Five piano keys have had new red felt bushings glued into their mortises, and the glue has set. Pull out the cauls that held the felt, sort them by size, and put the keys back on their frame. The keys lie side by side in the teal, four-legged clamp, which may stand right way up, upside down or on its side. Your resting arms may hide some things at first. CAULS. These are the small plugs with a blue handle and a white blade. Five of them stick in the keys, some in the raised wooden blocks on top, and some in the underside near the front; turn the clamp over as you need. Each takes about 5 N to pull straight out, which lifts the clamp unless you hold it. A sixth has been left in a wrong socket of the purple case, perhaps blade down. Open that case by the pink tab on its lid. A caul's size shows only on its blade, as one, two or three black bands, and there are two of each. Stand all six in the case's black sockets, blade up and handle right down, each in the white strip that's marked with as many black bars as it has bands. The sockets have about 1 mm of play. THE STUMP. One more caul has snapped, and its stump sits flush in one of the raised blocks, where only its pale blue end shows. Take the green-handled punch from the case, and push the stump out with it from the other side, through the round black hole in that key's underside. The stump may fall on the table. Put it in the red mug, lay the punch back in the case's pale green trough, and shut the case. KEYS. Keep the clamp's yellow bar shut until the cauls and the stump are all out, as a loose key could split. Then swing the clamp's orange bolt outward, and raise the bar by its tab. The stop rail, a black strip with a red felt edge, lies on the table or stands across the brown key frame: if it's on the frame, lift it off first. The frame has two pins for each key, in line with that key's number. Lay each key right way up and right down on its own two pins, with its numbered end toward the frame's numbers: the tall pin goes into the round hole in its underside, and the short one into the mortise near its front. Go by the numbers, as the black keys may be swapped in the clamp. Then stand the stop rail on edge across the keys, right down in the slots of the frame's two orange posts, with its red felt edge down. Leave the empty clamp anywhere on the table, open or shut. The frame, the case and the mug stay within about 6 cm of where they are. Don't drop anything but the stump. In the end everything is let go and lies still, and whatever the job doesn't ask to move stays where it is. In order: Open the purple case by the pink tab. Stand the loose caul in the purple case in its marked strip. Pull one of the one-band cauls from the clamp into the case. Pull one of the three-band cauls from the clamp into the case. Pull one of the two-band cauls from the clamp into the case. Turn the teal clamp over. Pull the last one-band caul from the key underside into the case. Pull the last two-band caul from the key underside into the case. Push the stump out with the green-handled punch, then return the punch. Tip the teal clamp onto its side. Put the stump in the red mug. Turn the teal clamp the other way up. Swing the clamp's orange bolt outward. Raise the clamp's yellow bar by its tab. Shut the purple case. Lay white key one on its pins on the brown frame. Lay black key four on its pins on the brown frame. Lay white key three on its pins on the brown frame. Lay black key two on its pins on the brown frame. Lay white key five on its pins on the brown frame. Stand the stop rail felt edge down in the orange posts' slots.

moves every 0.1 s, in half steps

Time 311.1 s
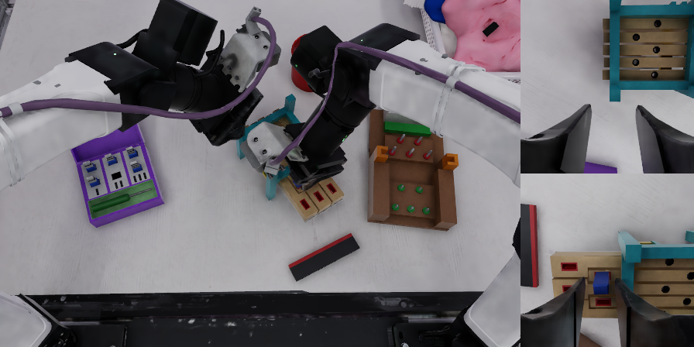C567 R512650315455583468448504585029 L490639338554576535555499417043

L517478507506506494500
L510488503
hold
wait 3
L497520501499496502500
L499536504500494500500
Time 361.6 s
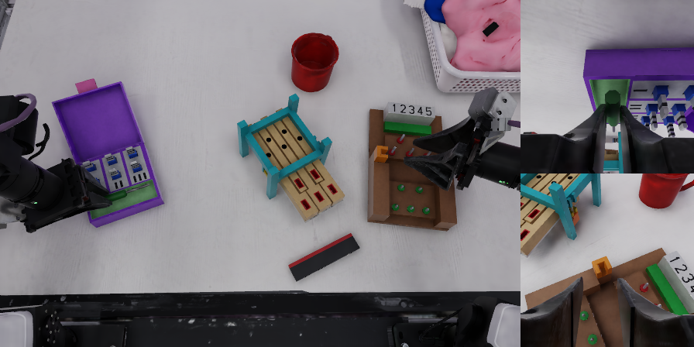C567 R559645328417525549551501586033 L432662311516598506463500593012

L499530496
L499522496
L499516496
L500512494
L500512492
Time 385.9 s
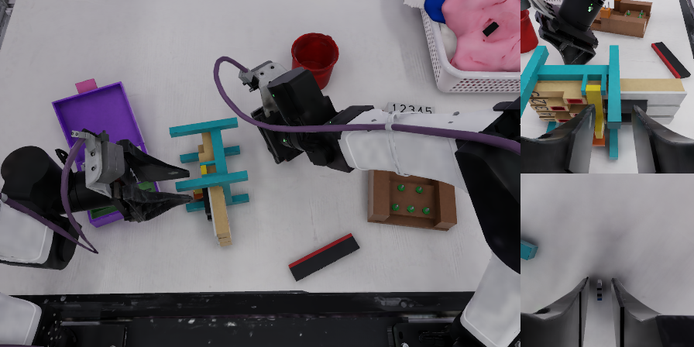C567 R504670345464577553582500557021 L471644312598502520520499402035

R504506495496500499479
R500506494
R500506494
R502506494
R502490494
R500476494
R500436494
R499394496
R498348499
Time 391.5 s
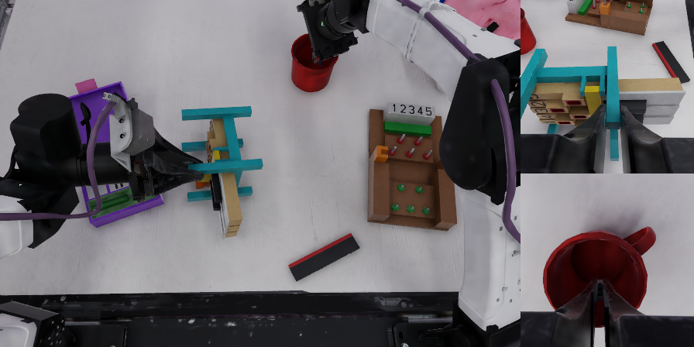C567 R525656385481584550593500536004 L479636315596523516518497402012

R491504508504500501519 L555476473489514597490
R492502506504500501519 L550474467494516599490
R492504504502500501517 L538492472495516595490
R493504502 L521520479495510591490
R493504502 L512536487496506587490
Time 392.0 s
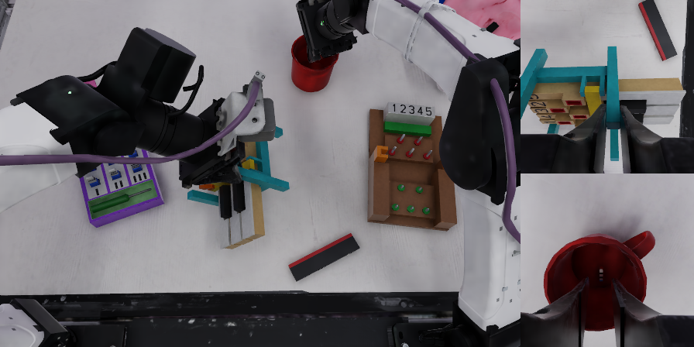C567 R525656386480584551593500536021 L493633310570571502507496400012

R496504501 L520526489500506582490
R497486501 L527512494506508573490
R500468500 L532506499510508570490
R508432475 L526516498507506571490
R517396453 L521526494506504573490
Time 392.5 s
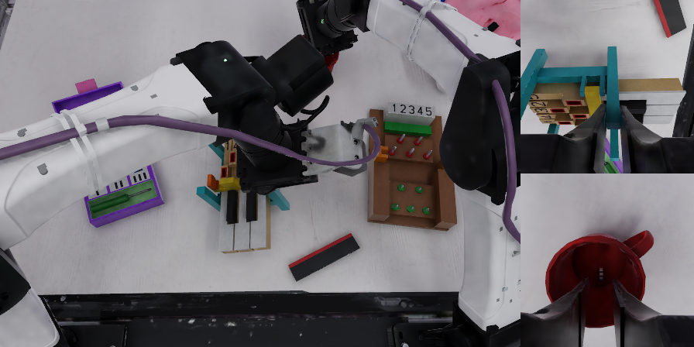C567 R525653385480584551593500536021 L504640308529596497498498400012

R527382427 L507532490505502571490
R533378408 L498528487504502566490
R535406402 L480506492504498547490
R532438405494500498500 L466486496505496531490
R521478433490500497500 L459474498503494518490
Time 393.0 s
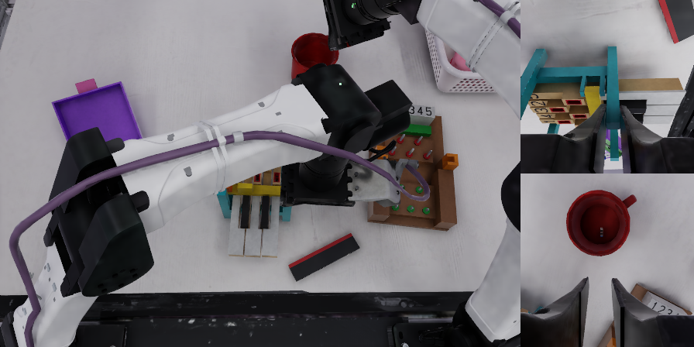C567 R530631371479580556593500536021 L510648307501600498494498400012

R512504455489500496500 L460472500502494513490
R505514476489500496500 L470472503504494508490
R502516482490500497500 L475474505505496506490
R501516484490500497500 L480474504503496503490
R502514486490502497500 L486476504
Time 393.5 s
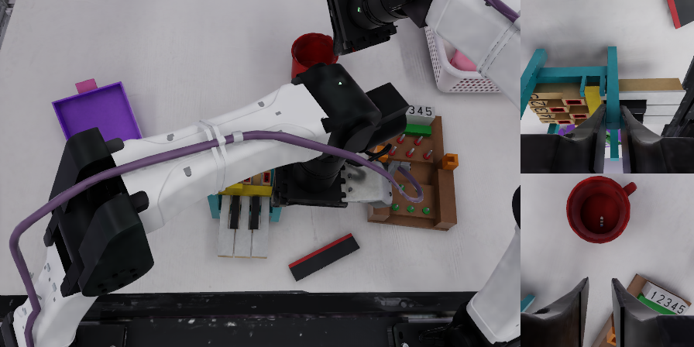C567 R531631369479582554593500536021 L506647306496600498495498400012

R502514488492502498500 L493478502
R499510491494500498500 L497482503
R497508495 L497486501
R496506499 L499488502
R497506501 L499494502
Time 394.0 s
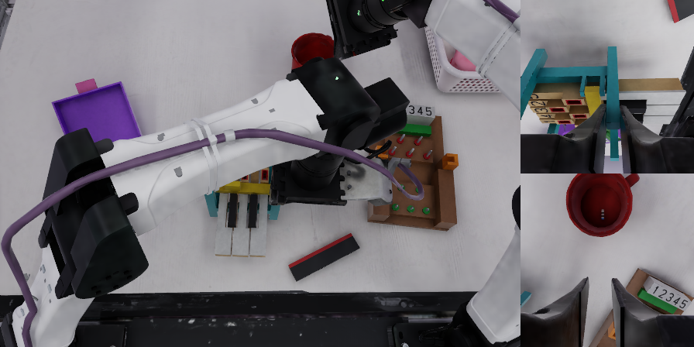C567 R531631367480583552593501536021 L506644306497600499495499400012

R497504501
R499504502 L499506502
R499504502 L500508500
R499504502 L502508501
R499504502 L503508499
R499504502 L503508499
R499504502 L503508499
R499504502 L502508501
L503508499
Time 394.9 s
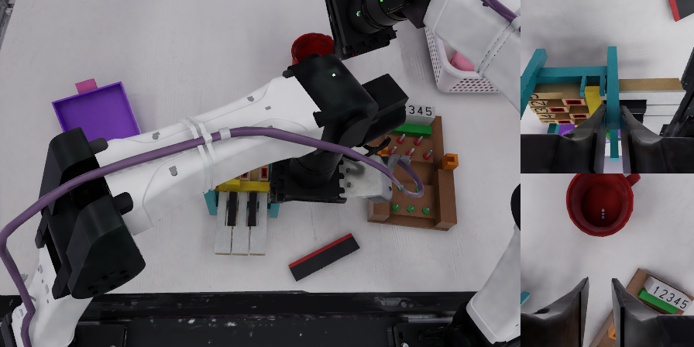C567 R531632367480583551593501536021 L505643306498600500496500400012

L503508499
L502508501
L502506501
L501518498
L501526498497502501490
L501532498
L497532495497504501490
L497530495
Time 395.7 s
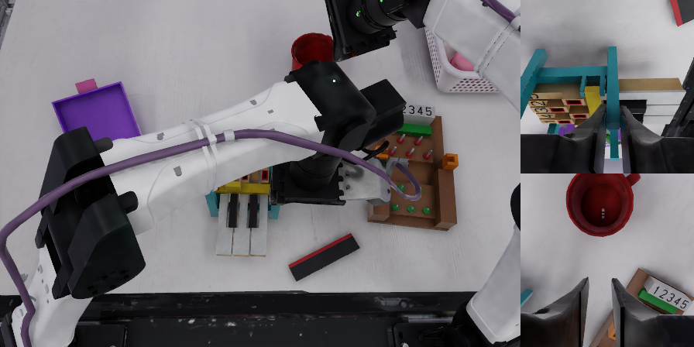C567 R531632367480583551593501536021 L506647306497600500496499400012

L497528495
L499524496
L501518496
L499512496
L499510496
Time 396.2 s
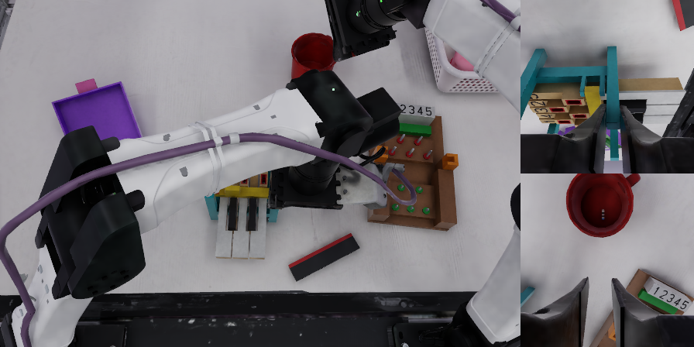C567 R531632367480583552593501536021 L505649306497600499496499400012

L499510496
L499510496
L501510496
L501510496
L501508496
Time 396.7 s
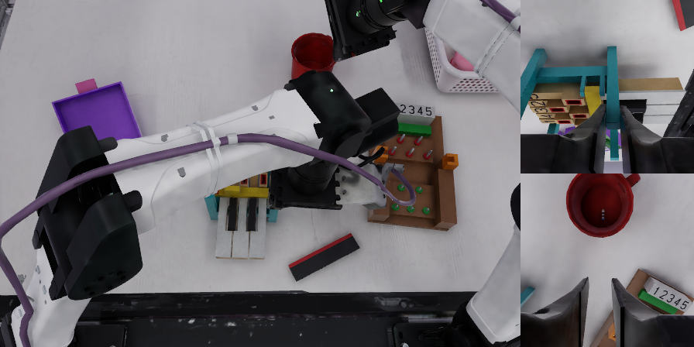C567 R531632367480583552593501536021 L505650306497600500496499400012

L501508498
L501508498
L500508500
L500508500
L502506501
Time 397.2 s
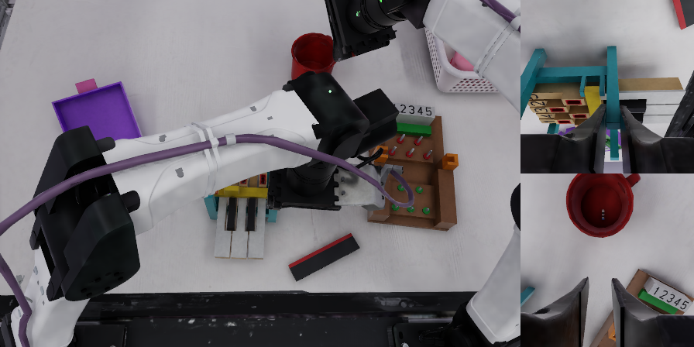C567 R531632367480583552593501536021 L505650306497600500495500400012

L503506499
L501506498
L503506499
L500506500
L500506500
L500506500
L501506498
L501506498
L501506498497502501525
L500506500497500501525
L501504498498500499522
L501496498
L501488498
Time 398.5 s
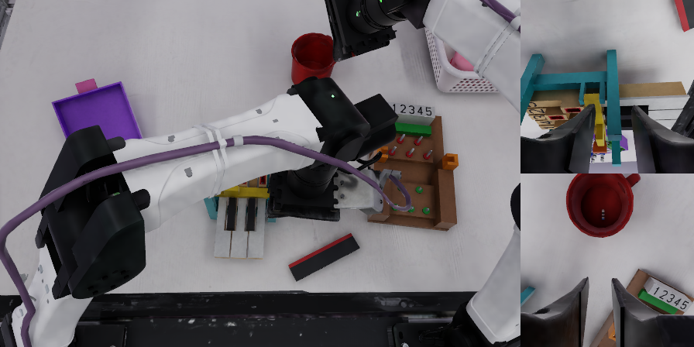C567 R531632367480583552593501536021 L505652306496600499493499400035

L503486499
L503486499
L503472499
L502456501
L502438501502498494500
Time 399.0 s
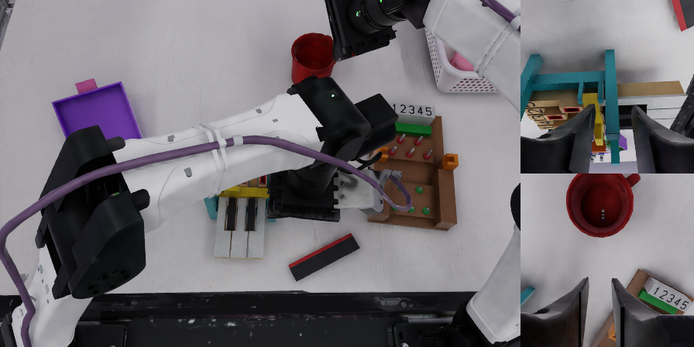C567 R531632367480583552593501536021 L505651306496600498493498400035

L504422501502498488500
L502420501502498482500
L498422499501498477500
L483428507505470478485
L468438515506444481485
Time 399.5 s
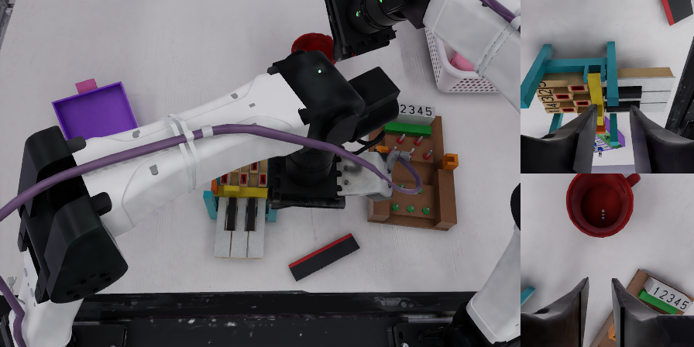C567 R531632367480583552593501536021 L505641306505600499498499400026

L450456520509414484489
L442470524509396486500
L444478526512384487500
L449478534517378486500
L451486537519374487500
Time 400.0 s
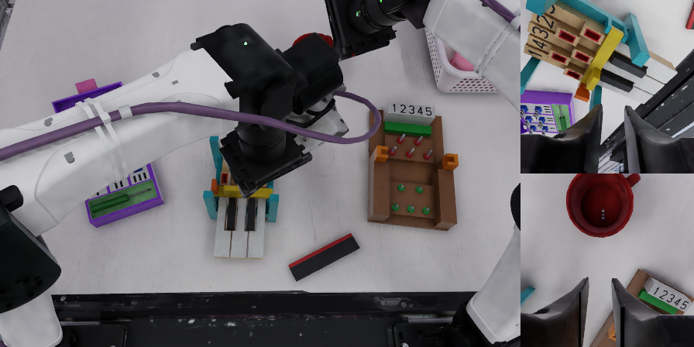C567 R531632367480583552593501536021 L493637309508600506554501416021

L449492536519372487500
L448506538519372487500
L448516540519372487500
L456522541521386488500
L464522541520398489500
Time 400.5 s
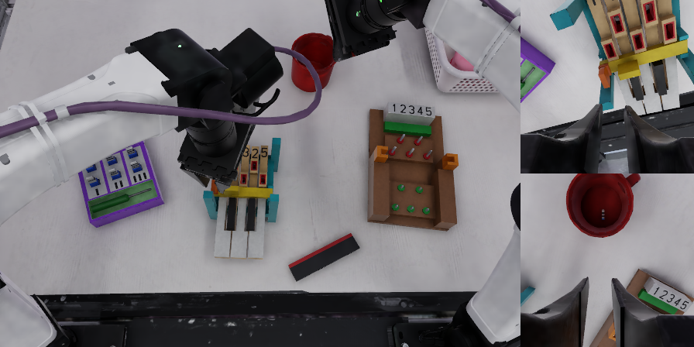C567 R531632367480583552593501536021 L481641312503599515596502471021

L482510536519430491500
L495500530517456493500
L500492525514476494500
L500490521513484498500
L497490518511488499500
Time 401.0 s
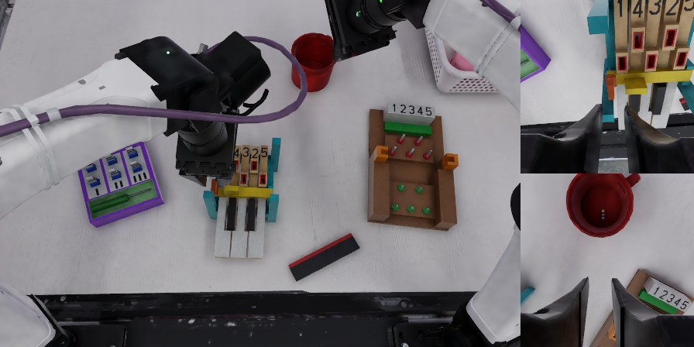C567 R531632367480583552593501536021 L481643315502598519600500493021

L495490517510492501500
L496490513508494500500
L495492511506496500500
L498494508
L499498504
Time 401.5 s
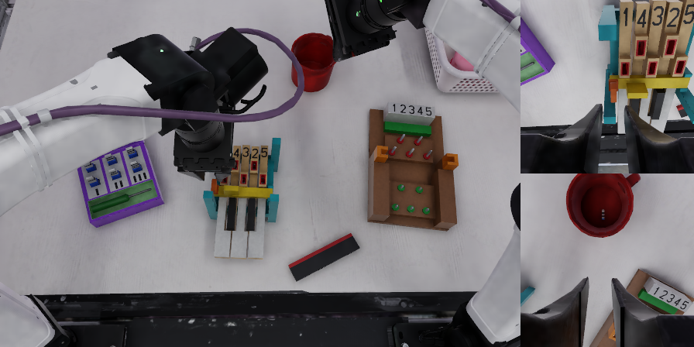C567 R531632367480583552593501536021 L480642316501597523600500496021

hold
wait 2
L502516501
L502530501
L502536501
L500538500499500502500
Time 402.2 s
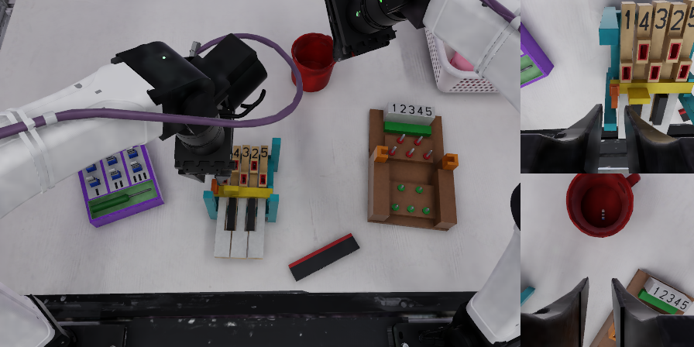C567 R531632367480583552593501536021 L480644317501597524600500497021

L502532501
L501530503
L502526501
L502524501
L502528501
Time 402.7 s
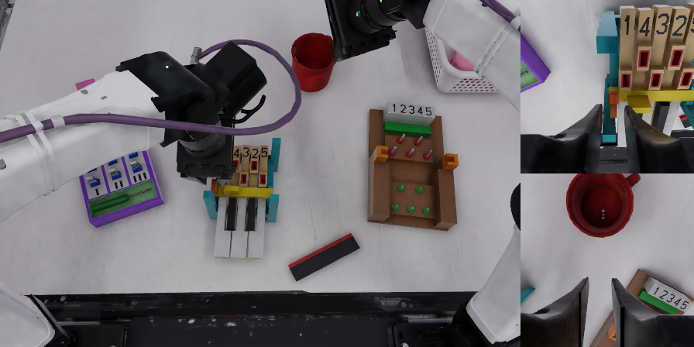C567 R531632367480583552593501536021 L480647317502597525600499497021

L499532497
L499530497
L499524497
L501518498
L499518497
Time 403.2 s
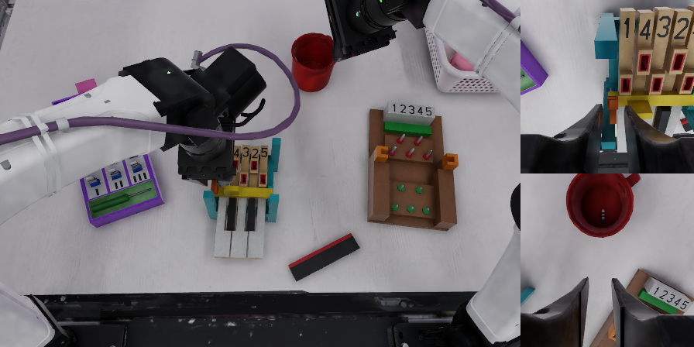C567 R531632367480583552593501536021 L480649317502597525600499497021

L497518497496500505500
L497518495496500505500
L497516495496500505500
L499516496
L499512496
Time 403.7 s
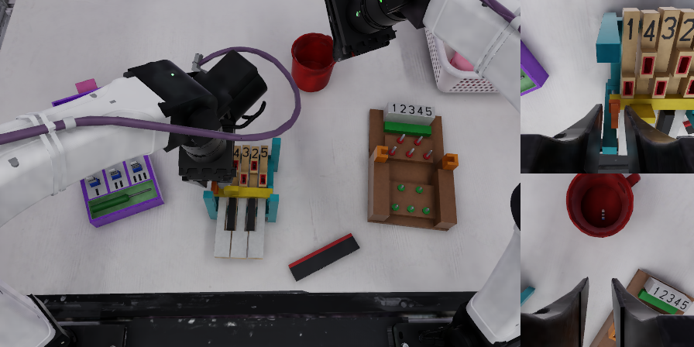C567 R531632367480583552593501536021 L480651317501597525600500497021

L501506498
hold
hold
hold
L502498501500500500479
